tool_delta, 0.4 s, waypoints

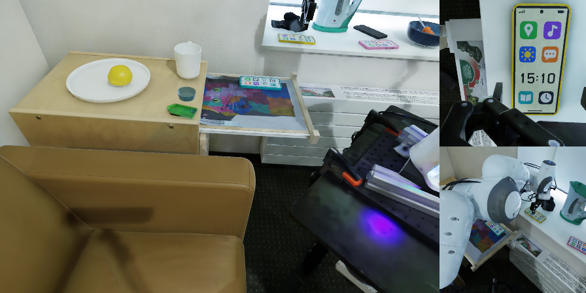R 369 391 1089, 0 100 -2, 11 2 99, 89. Camera 490, 4 72 69, 100 -6 0

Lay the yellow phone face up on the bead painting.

R510500558501500501501
